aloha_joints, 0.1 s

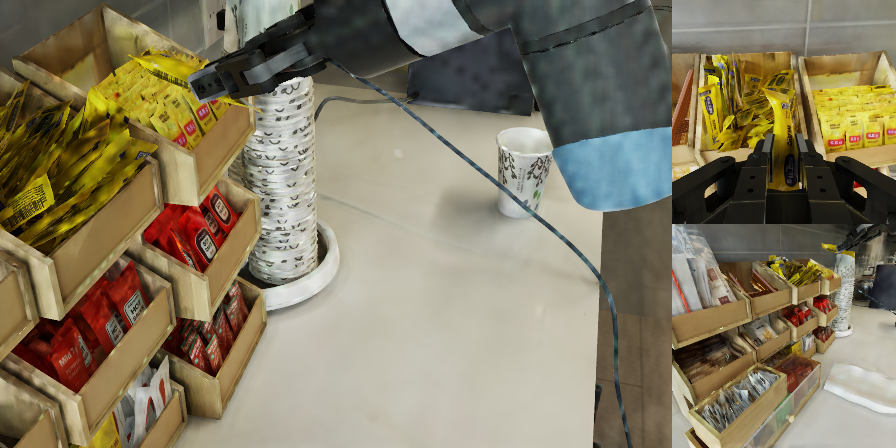R joints -200 -102 111 -160 -78 -7, 590 -14 416, 88 -9 -47, -11 -99 0, 16. Camera 345 498 640, 25 -81 -53, -95 -30 0
[-3.484, -1.777, 1.931, -2.795, -1.362, -0.114, 0.18]

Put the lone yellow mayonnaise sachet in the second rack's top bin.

[-3.454, -1.687, 1.858, -2.813, -1.378, -0.105, 0.00]
